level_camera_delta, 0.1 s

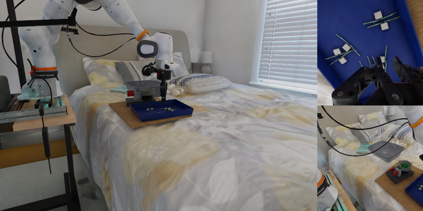R 28 257 1095, 0 100 4, 11 -4 99, 29. Camera 344, 0 25 97, 100 0 0

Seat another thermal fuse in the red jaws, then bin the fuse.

R504503498499499498499
